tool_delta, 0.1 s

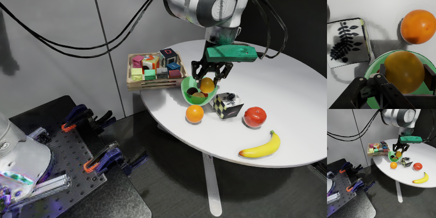R 163 367 489, -3 100 -2, -100 -4 -8, 57. Camera 493, 0 71 70, 100 0 0

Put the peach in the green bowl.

R476493498501499529460
